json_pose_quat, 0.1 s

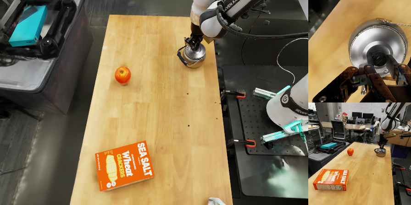R 367 -292 101, -6 -7 -100, 71 70 -9, 24. Camera 517 366 809, 3 -44 -90, -100 -6 0
{"arm": {"position": [0.367, -0.292, 0.101], "rotation": [0.012, -0.386, -0.921, 0.043], "gripper": 0.024}}

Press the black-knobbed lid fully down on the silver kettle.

{"arm": {"position": [0.369, -0.287, 0.099], "rotation": [0.003, -0.378, -0.926, 0.008], "gripper": 0.000}}
